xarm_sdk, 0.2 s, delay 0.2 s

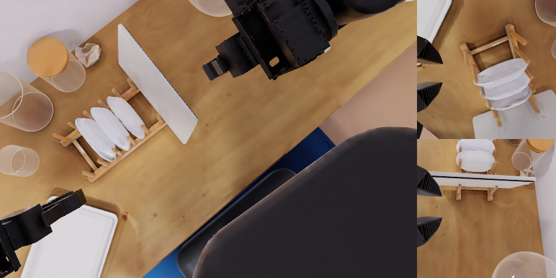R 326 -134 241, 31 21 -93, -1 -98 -22, 27. L 323 229 125, 4 -59 -81, -38 -76 53, 25. Camera 159 24 887, 12 -9 -99, -63 -78 0
right.set_servo_cartesian([326.2, -134.1, 240.9, -166.6, -17.3, -4.4])
right.set_gripper_position(247)
left.set_servo_cartesian([322.7, 228.6, 125.0, 146.6, -14.5, -17.1])
left.set_gripper_position(223)

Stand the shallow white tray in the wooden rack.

right.set_servo_cartesian([326.2, -134.0, 240.9, -166.7, -17.3, -4.4])
right.set_gripper_position(251)
left.set_servo_cartesian([278.8, 247.7, 123.6, 161.6, -16.5, -30.1])
left.set_gripper_position(230)
